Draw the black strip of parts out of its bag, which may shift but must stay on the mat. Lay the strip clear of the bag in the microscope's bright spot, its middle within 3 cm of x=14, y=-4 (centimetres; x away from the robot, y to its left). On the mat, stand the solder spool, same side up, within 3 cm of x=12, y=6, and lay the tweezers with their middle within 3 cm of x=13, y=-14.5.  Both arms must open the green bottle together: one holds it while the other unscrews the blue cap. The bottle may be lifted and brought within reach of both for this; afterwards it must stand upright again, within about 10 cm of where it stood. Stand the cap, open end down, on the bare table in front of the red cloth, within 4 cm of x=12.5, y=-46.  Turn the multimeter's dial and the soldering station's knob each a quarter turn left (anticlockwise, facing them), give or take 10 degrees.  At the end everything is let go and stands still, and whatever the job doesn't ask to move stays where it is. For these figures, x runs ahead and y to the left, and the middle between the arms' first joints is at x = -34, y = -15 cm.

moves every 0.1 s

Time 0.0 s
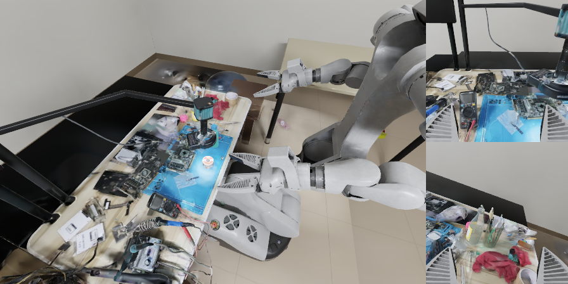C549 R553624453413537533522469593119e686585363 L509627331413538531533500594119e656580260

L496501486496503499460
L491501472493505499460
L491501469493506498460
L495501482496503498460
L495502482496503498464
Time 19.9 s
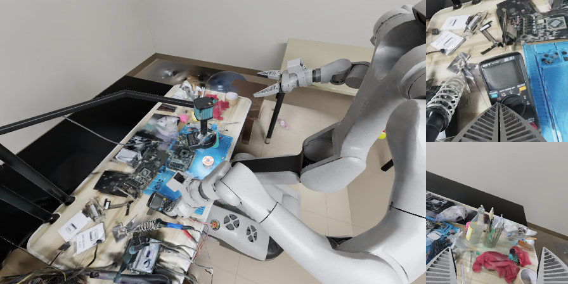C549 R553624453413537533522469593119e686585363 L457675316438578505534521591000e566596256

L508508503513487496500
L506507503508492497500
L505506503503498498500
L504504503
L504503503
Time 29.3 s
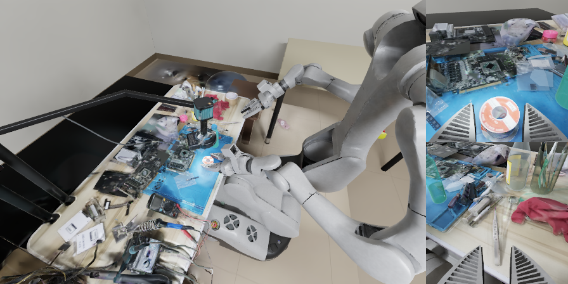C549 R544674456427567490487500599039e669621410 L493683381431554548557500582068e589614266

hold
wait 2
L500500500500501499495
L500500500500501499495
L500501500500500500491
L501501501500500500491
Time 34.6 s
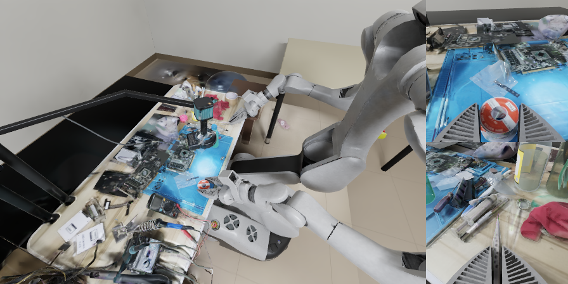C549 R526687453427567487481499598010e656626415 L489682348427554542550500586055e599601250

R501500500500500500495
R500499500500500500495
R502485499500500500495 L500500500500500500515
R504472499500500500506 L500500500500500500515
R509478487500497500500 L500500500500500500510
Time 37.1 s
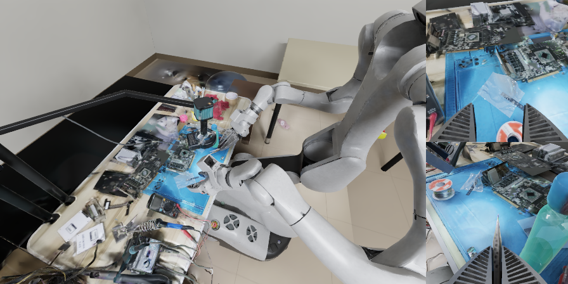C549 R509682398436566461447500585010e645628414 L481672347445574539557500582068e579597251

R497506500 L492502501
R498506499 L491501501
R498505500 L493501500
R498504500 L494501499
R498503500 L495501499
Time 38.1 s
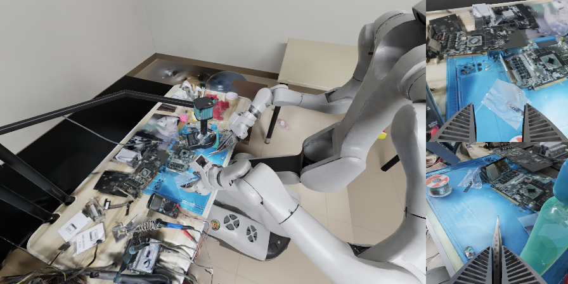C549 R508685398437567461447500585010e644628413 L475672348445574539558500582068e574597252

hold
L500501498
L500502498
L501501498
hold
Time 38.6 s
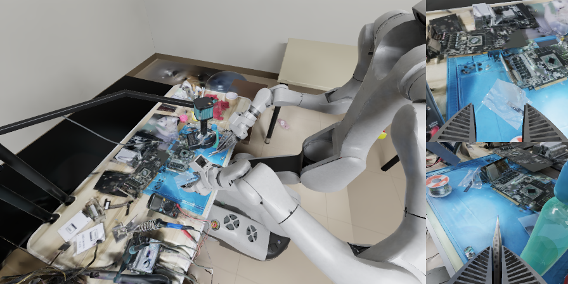C549 R508685398436567461447499585010e644628413 L475672347445574539558500582068e574597252

hold
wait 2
R500501501500500500515 L500500500500500500495
R500501501500500500515 L500500500500500500495
R499499500500500500510 L500500500500500500491
L500500500500500500491
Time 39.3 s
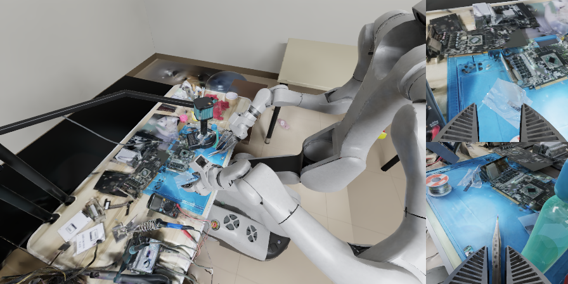C549 R508685398436567461447499585024e644628413 L475672347445574539558500582058e574596252

L500500500500500500491
L500500500500500500491
L500500500500500500491
L500500500500500500491
L500500500500500500491
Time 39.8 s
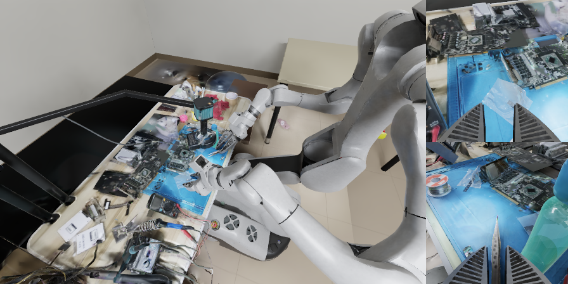C549 R508685398436567461447499585024e644628413 L475672347445574539558500582039e574596252

L500500500500500500491
L500500500500500500491
L500500501500500500491
L500500501500500500491
L500500501500500500491
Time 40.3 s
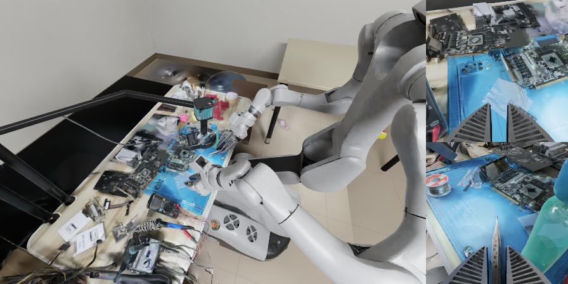C549 R508685398437567461447499585024e644628413 L475673347445574538558500582020e574596252

L500500501500500500491
L500500501500500500495
hold
hold
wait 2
R506487501
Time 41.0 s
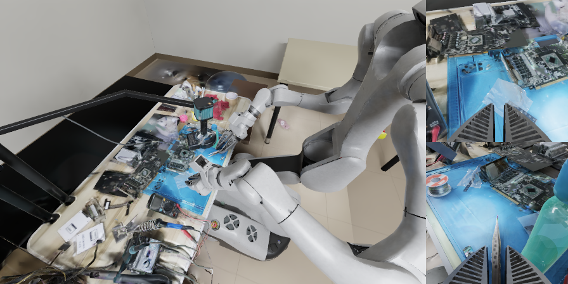C549 R508684398436567461447499585024e644628412 L475673347445574538558500582013e574597252

R512474501
R505485488498503503500
R495499475497506505500
R492503467496506506500
R491503466496506507500
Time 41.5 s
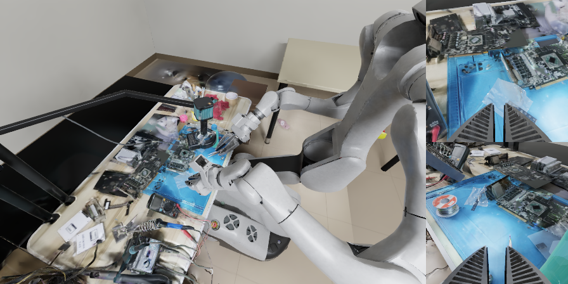C549 R506678388429560463454499589024e649626404 L475673347445574538558500582013e574597252

R491504465496507507500
R491504466496507506500
R490504468496507506500
R495503481498504504500e506495487 Le499496498
R501502493e504500504 Le499496498
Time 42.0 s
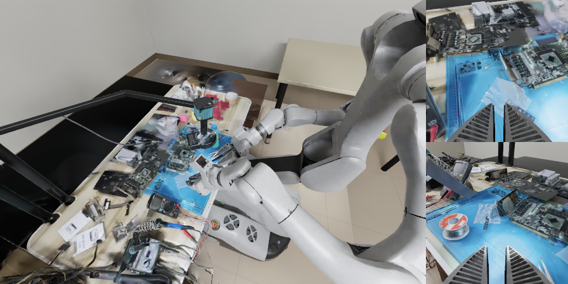C549 R502679374420551468462500593024e654623391 L475673347446575538558500582013e574596252

R496502487499503503500 L498499499
R495502489499503503500e503499498 Le500498499
R499501493e502502507 Le500498499
R501502501e502504513 Le500499499
R496502492499502502500
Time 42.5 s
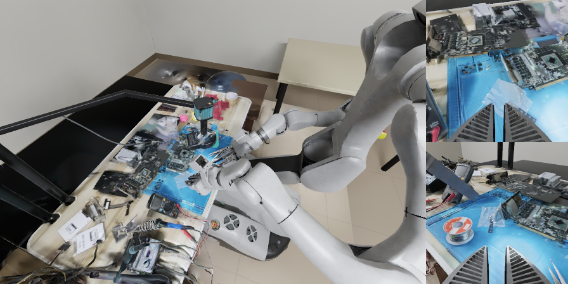C549 R501680370418548470465500594024e655623394 L475672347445574538558500582013e573596252

R496502493e500500501 Le500499499
R498500493
Re501502506 Le500499499
R492502496
R492502498e494503506 Le501500500
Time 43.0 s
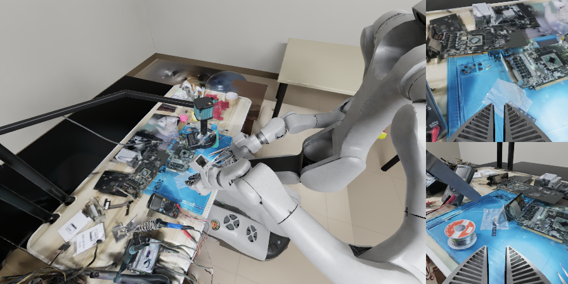C549 R498680367417547470466500594024e654624394 L475672347445574538558500582013e573595252

R490501497500501501500
R490504497
R493502497e494502504 Le500499499
R492500498
R492502499
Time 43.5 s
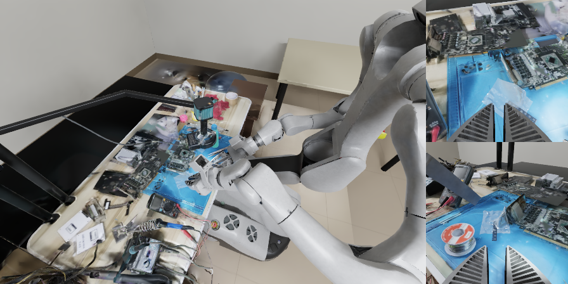C549 R495682365417547471467500594024e650625396 L475673347445574538558500582013e573595252

R492501498
R493499497
R496499498e497501504 Le500499499
R496499499
R495501501
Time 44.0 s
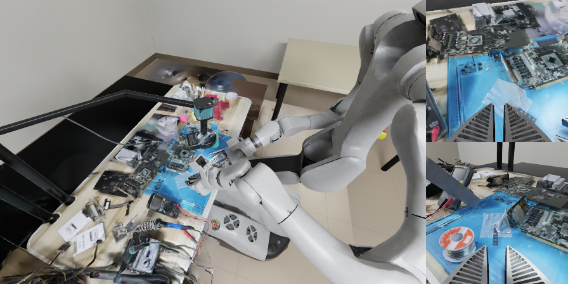C549 R492682364416546471467500594024e648625396 L475673347445574538558500582013e573595252

R495501499
R495501498
R496500498
R498499499
hold
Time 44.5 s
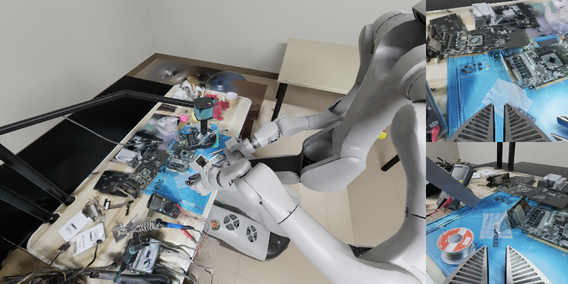C549 R491683364417547471467500594024e646625396 L475673347445574538558500582013e573595252

hold
hold
Re501501505 L500500500500500500495e501500500
R491502497499501501500 L493510504500500500495
R485504496 L487518507500500500495
R487501495 L485510506500499501495
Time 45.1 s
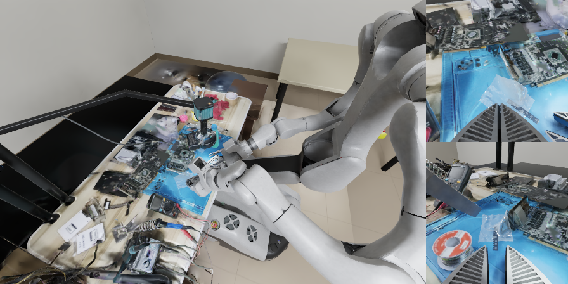C549 R488684362416546471468500595024e643626396 L473678349446575538558500582000e571596254

R488500496 L486506506
R489501496 L487508505
R493500497e493502506 L490503503e496501503
R494500497 L491502503501500501506
R494502500 L492504504
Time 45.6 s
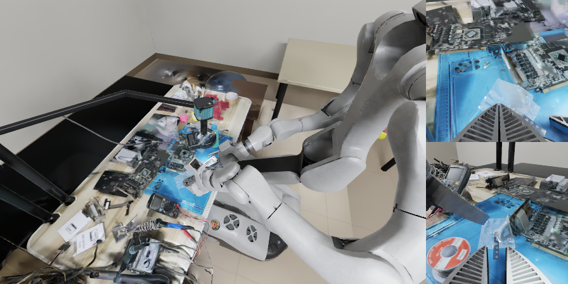C549 R484684361416546471468500595024e639626397 L469682351446575538557499582000e568598256

R494501498 L492504502
R495500498 L493502502
R496501498 L495502502
R497502498 L496502502
R497502498 L496502502
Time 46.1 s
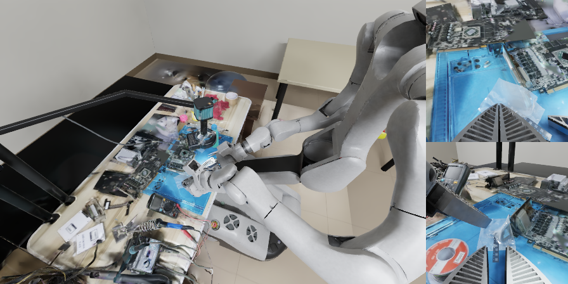C549 R482686360416546471468500595024e636626396 L468685352446575538557499582000e567599258

R497502499 L496502502
R497503499 L496503502
R498504499 L497503501
R500503500 L498500500
R501503500 L499500500
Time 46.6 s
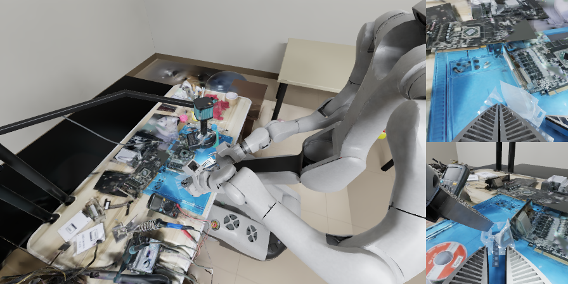C549 R481686360415545471468500595024e635626396 L467686352445574539557499582000e566599258

R501503500
R501503500
R502503500
R502503500
R502503500
R501503500
R501503500
R502502500500499500495 L499499500
R502501500500499500495
R502501500500500500492
R502501499500500500492
R501501499500499500493
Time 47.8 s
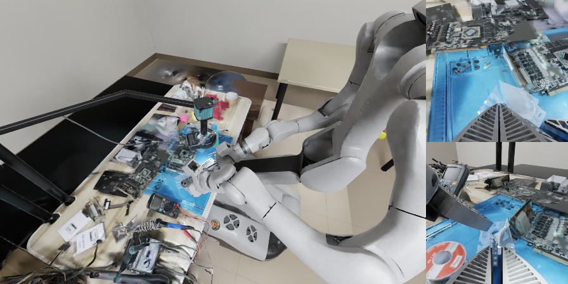C549 R481686360415545471468500595011e635626397 L467685352445574539557499582000e566599258

R501501499500500500495
R501501499500500500495
R501501500500500500495
hold
hold
R507500503
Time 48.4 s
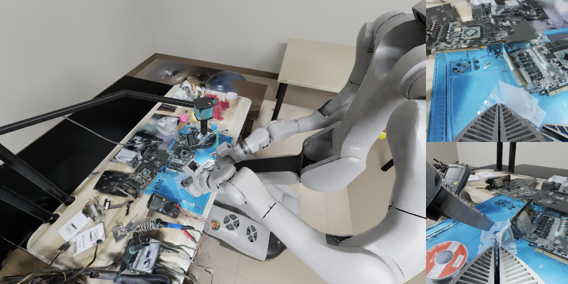C549 R481686360415544471467500595003e636626397 L467685352445574539557499582000e566599258

R514499505500500499506
R525499509
R532498513
R524500509
R518501516
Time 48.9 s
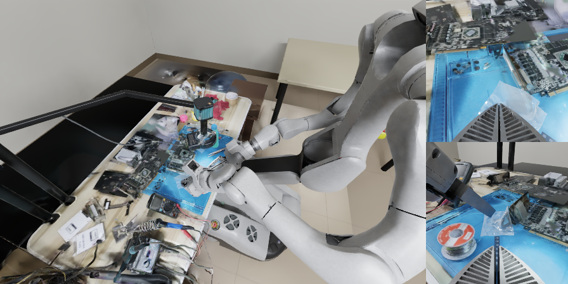C549 R492685364416545471467500594003e647626400 L467685352445574539557499582000e566599258

R515498524
R514499523
R512499518
R509498515
R507498513
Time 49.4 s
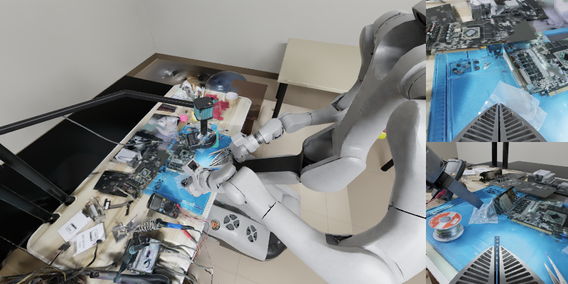C549 R498685374416546471467500595003e653626404 L467685352445574539557500582000e566599259

R506498511
R505497509
R503497507
R502497505
R502497505
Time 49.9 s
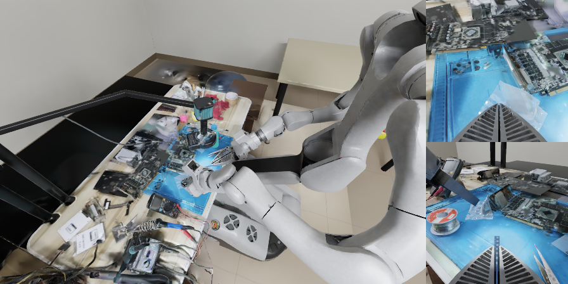C549 R501685377416546471467500595003e655626406 L467685352445574539557500582000e566599259

R501497505
R500499503
R499501501
R499502501
hold
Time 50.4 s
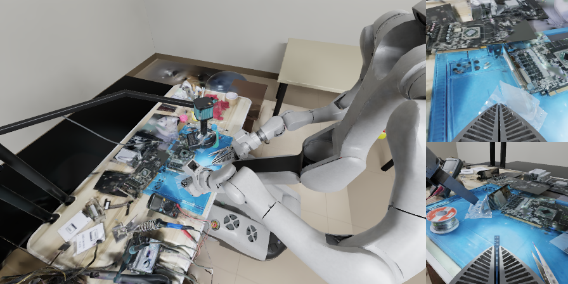C549 R501686378416545471467500594003e656625406 L467685352445574539557500582000e566599258

hold
R499499501
R499499501
R499499502
R499499502
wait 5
R500500499500499500540 L505486496500500501540
R500500499500500500540 L511473492500500501540
R499500502501500500525 L515478494500501499532
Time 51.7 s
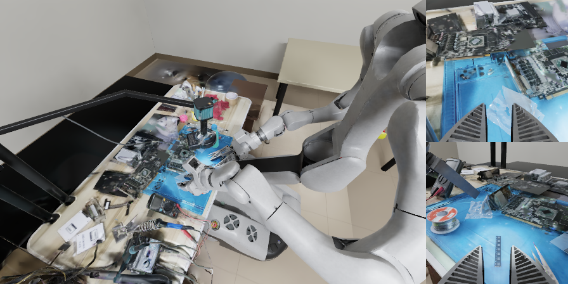C549 R501686378416545470467500594040e656625407 L468678350444573538557500582038e569597255

R506491503501500500506 L524487498501502501512
R512481503 L531487500504502505506
R512485502 L529494501504501504500
R519490508504498498500 L529497500503502503500
R526488515508497498500 L528491500504502505500
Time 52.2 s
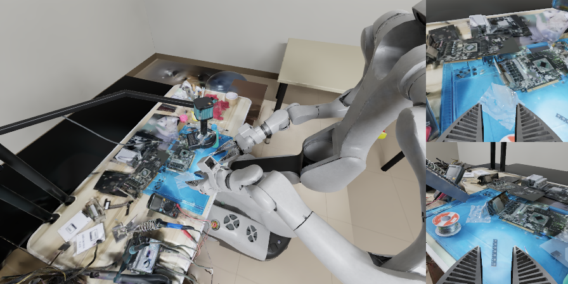C549 R506678382416547472466496594043e662624409 L479671350439566544559501581046e581594248

R527488517508497498500 L531492501504502504500
R528489516508496497500 L531495504504502503500
R528488518510496497500 L529493506504502504500
R527488517509497497500 L528493506504501504500e528496493
R526487518509496497500 L527493509504502504500e525498495
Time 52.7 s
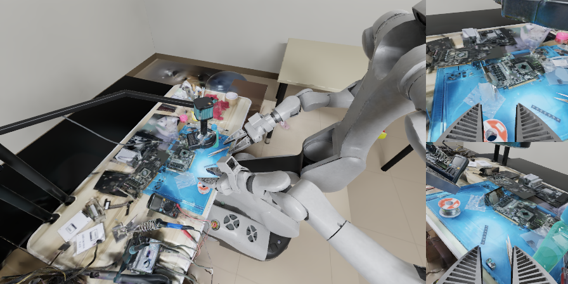C549 R519670391419554475461483590043e671620419 L492666352435558549561502579046e593590243

R525485520510496497500 L526493513505502504500
R522487518509497498500e513491515 L523494513504502503500
R518487518509494498500 L523495519504503503500
R517486519510491497500 L524495526505504504500
R511490514508493498500 L517495519504503503500
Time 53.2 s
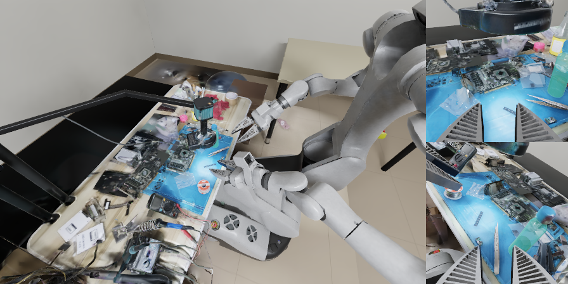C549 R528663402424560477451470582043e675616431 L503664361434550556565501576046e600591243

R507489513508492498500 L514495519504503503500
R506486518509490497500 L518496526504504504500
R504488515507492498500 L513496521503502503500
R504488514508492498500 L508495523504502503500
R505484518510490498500 L509495530505503504500
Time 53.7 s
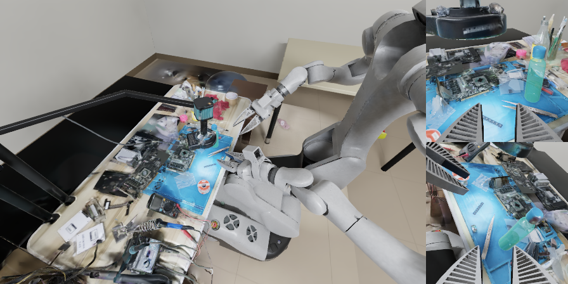C549 R530657410430567475439461569043e670612446 L511663373435543563570500572046e600595246

R502487515508492499500 L505495521503502503500
R502488513507492498500 L500494523502501502500
R503484517509489498500 L501496532
R501487513508492499500 L497496523
R503489511507492498500 L493495522501499502500e499519518
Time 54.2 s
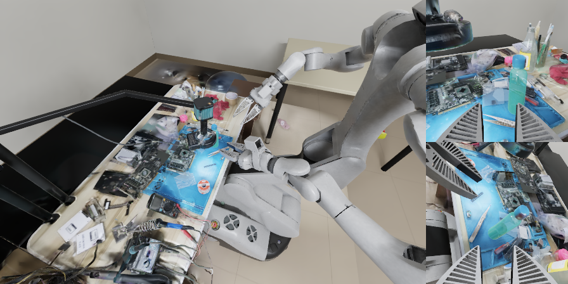C549 R531651419435572476429455554043e665605459 L513662386436540565571501570046e598604253

R503487514507491498500 L495498526e499521521
R502488514507492499500 L494498525502499501500
R502495506504495499500 L494497514
R502496504503496499500 L495498511
R502494506504495499500 L497498513
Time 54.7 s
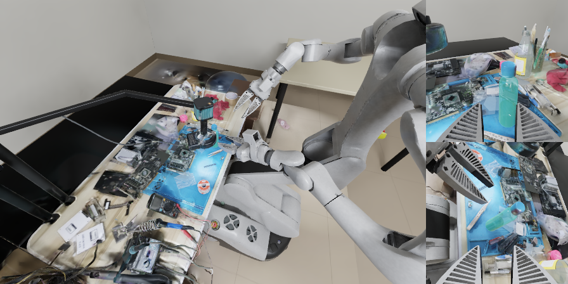C549 R532646425439576476423452542043e662599465 L512662395435539565571500571046e597611260

R502494506504495499500 L497498512
R501496505503496499500 L497498510
R501497503502497499500 L497499508501500501500
R501497502502498499500 L497500507
R501497502502498499500 L498499506
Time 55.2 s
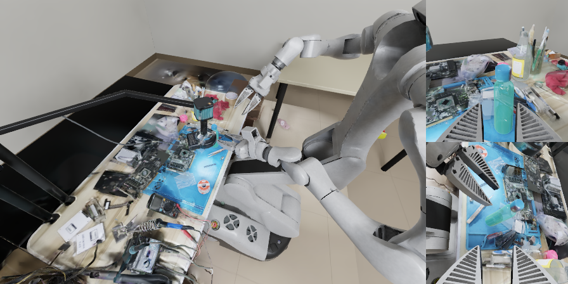C549 R532644428442578477421451535043e660596468 L511662399435538565571501571046e596614264

R501497502e498501500 L499498506
R501497502501498500500e499501500 L499498506
R499497502501498500500 L499499505
R501500501 L499500504
L499500502
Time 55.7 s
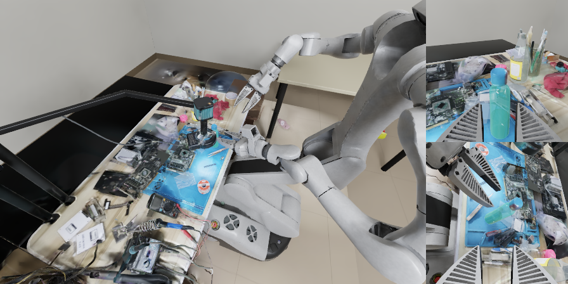C549 R532643429442578477420451533043e660596469 L511661402435537566571500570046e595615266

R502500498
R501500498
R501501498
R502501498
R502501498
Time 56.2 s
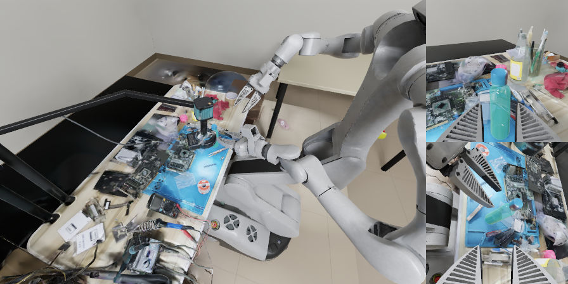C549 R532643429442578477420451533043e660596469 L510661402434537566571500571046e595616266

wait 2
L493504508
L487508515
L485506516
L488504513
L491503510
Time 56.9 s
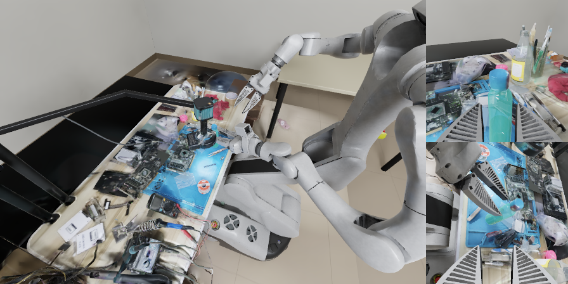C549 R532643429443579477419451533043e660596469 L505665408434538565571500571046e591619272

L493503508
L494503507
L495502506
L496501505
L497501505
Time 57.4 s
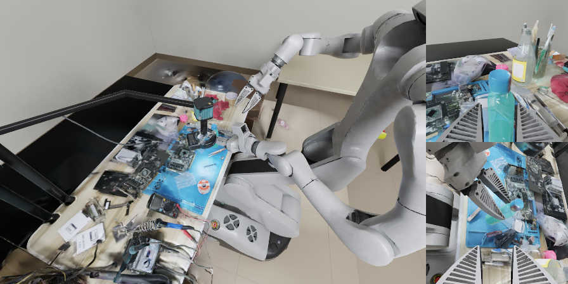C549 R532643429443579477419451533043e660596469 L502667410434538565571501571046e589620275

L497501505
L497500505
L497499504
L499499503
L500499502
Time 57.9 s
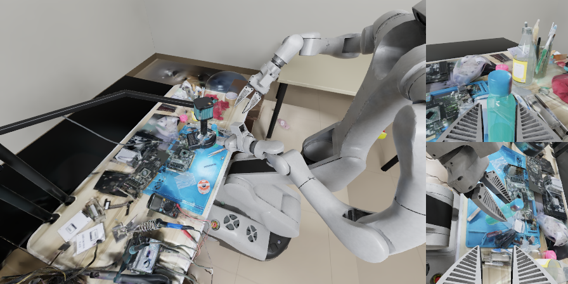C549 R532643429443579477419451533043e660596469 L501667411434538565571501571046e588620277

hold
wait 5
L500500500500500500492
L500500500500500500492
L500500500500500500484
L500500500500500500484
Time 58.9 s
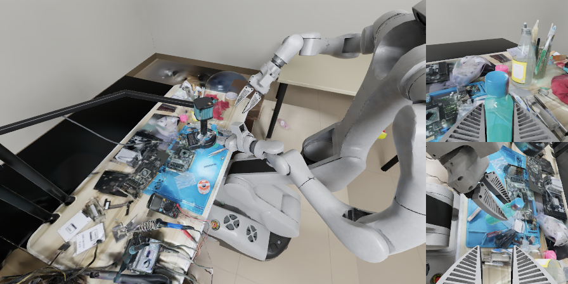C549 R532643429443579477419451533043e660596469 L501667412434537566571500571037e588620277

L500500500500500500484
L500500500500500500484
L500500500500500500492
L500500500500500500492
L500500500500500500492
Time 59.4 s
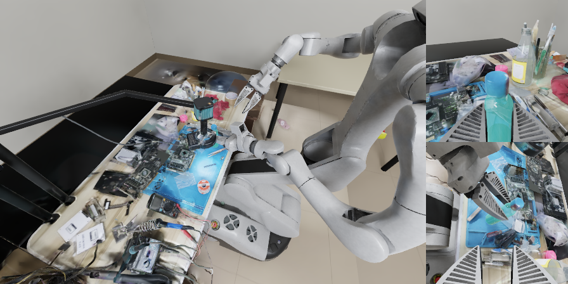C549 R532643429443579477419451533043e659596470 L501667412434537566571500571036e588620277

hold
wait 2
R494499496501499498500 L504491499
R489498492502499496500 L508482499
R481491496504500498500 L509486500498500506490
R478487497504501499500 L508494501496500512490
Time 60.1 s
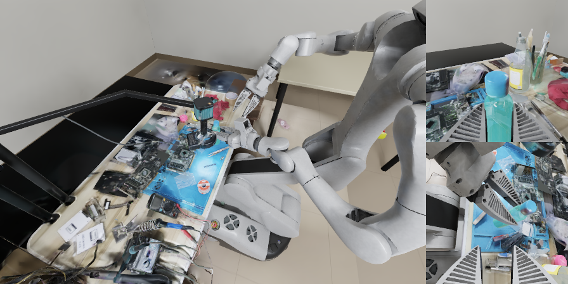C549 R531646424449583477415457531043e648594474 L504661413432534565571506570036e589620276

R477486497503501498500 L507498503494499514490
R474484498503500499500 L506500504494499515490
R479484501503501501500 L502499503497500509490
R483487500502501501500 L501499502497500508490
R487493496501500499500e474491505 L502498502496499510490
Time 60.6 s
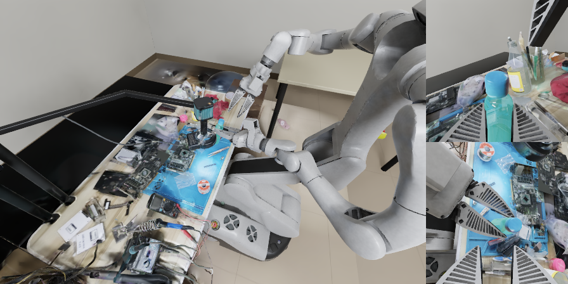C549 R525643420454586480413460530043e631594476 L507661414426525562567527569036e589622279

R486493497502500499500e473489506 L503500502496499509490
R486490503 L500498501498500505490
R488491501 L500499501499500504490
R493498499501501499500 L501499502499500506490
R495498500e489492503 L501500501499500503490e496500502
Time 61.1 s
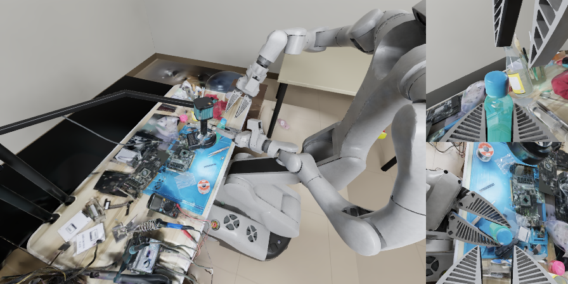C549 R522642419456588482412462529043e623591477 L508661416424520562564536568036e588622281

R494495502e496492504 L499499499e491499500
R495496504e500496502 L498499498e487497499
R496499500 L498500499499499502490
R497500500e497497501 L498500499e491499502
R497498501e498497502 Le488497500
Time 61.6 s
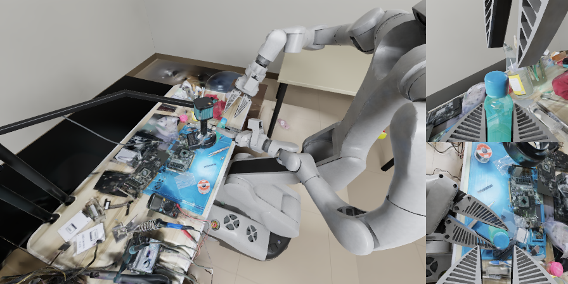C549 R521641419455587482413461529043e621589478 L509661416423519561563538568036e584622281

R496498501 L499500500499500502490
R497500500e495497501 L499499500499500503490e489498502
R495499500501500499500 L502500500498500504490
R496498502e493496501 L500500500499500503490e489498503
R494495502e497498501 Le486497502
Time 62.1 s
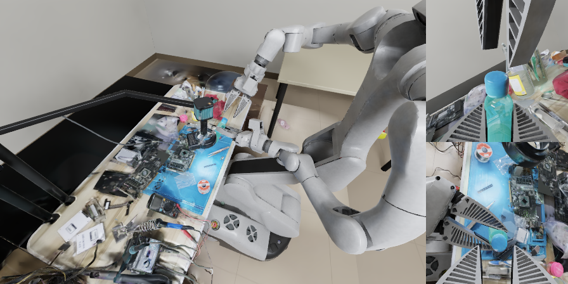C549 R520641418456588482412462529043e618588478 L509661416423517561562541567036e580621282

R496499500 L500500500499500503490
R497500501e497497501 Le489498503
R497499501 L502500501
R497498502
R497499502 L501501500
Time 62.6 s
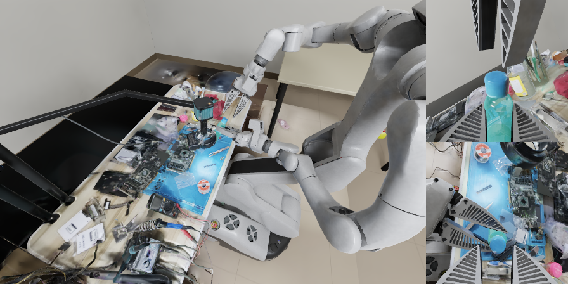C549 R519641418456588483412462529043e617587478 L508660416422515561561543567036e577620282

R498500501 L502502500
L502502500
hold
hold
hold
